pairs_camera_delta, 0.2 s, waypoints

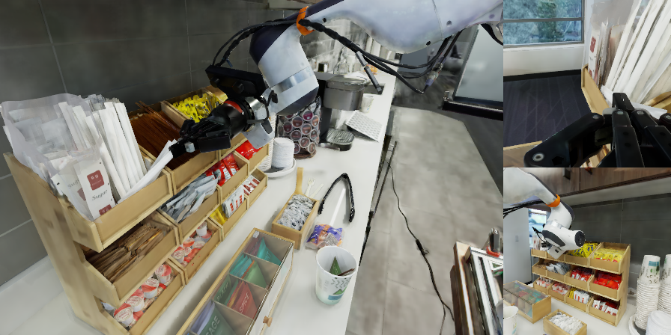R -136 -32 504, -64 50 -59, -77 -32 56, 2. Camera 571, 3 -88 -48

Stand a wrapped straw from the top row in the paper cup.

position x=+22 y=-32 z=+13 rotation rx=-0.1 ry=-0.1 rz=-0.1 grip=-1
